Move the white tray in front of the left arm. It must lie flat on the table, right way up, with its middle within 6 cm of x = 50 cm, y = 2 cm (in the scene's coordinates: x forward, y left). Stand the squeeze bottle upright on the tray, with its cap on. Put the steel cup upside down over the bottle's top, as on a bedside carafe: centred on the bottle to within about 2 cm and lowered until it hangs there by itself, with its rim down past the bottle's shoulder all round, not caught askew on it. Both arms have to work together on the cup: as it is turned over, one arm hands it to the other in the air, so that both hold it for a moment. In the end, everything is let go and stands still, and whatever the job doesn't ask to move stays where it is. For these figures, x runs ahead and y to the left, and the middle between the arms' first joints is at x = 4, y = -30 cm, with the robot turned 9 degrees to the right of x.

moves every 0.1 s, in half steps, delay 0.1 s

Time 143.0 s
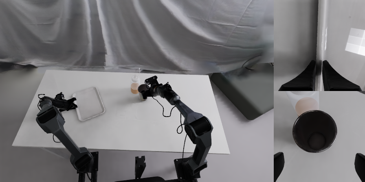C556 R524715395475584549590501543100 L393752384544585530576447537009

L486492496500498503519
L486490496500498503514
L489490499
L490490498
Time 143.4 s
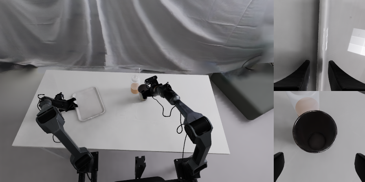C556 R524715395475584549590501544100 L392752384544585529577448537026

L494492499
L500492500
L501492502
L501492502
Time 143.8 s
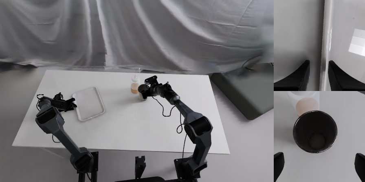C556 R524715395475584549590501544100 L391752383543585529577448538026

L501494502
L503494500
L503496500
hold
hold
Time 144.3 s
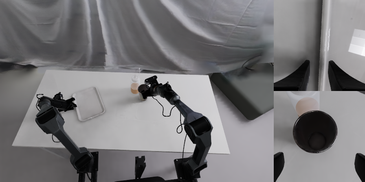C556 R524715395475584549590501544100 L391751383543585530577448537026

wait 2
R494508505 L496482495
R486514511500498500500 L487462490
R476530525 L497448505504502515500
R467542532502496499500 L507444521510504528500
